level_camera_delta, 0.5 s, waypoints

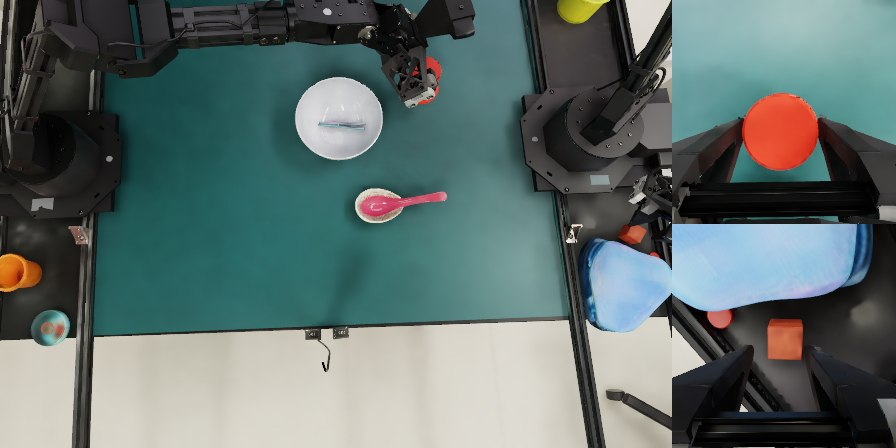R 534 725 128, -12 97 -22, -84 2 54, 37. L 152 667 388, 56 82 11, 22 -2 -98, 53. Camera 764, 0 98 19, 100 0 0

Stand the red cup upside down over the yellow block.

R492522498501501500501 L508536502501500499482
